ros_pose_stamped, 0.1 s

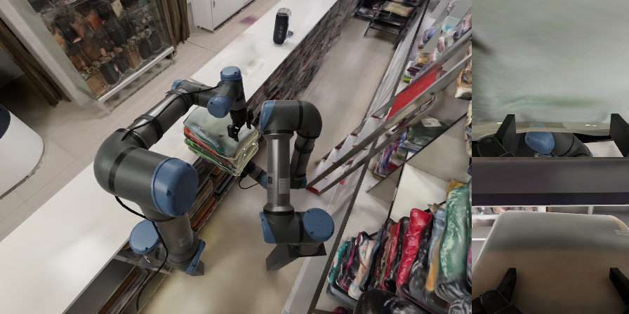R 475 6 323, 57 76 31, -80 60 0, 88. L 424 -71 526, -14 -15 -98, 73 -68 1, 88. Camera -197 1 1326, 53 -3 -85, -7 -100 0
right_pose: {position: {x: 0.4748, y: 0.0064, z: 0.3235}, orientation: {x: -0.262, y: 0.526, z: 0.363, w: 0.723}}
right_gripper: {position: 0.0876}
left_pose: {position: {x: 0.4243, y: -0.0709, z: 0.5264}, orientation: {x: 0.912, y: 0.398, z: -0.093, w: 0.044}}
left_gripper: {position: 0.0876}

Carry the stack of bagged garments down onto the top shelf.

right_pose: {position: {x: 0.4776, y: -0.0101, z: 0.3232}, orientation: {x: -0.260, y: 0.527, z: 0.363, w: 0.723}}
left_pose: {position: {x: 0.4277, y: -0.0870, z: 0.5246}, orientation: {x: 0.911, y: 0.398, z: -0.095, w: 0.043}}
left_gripper: {position: 0.0875}
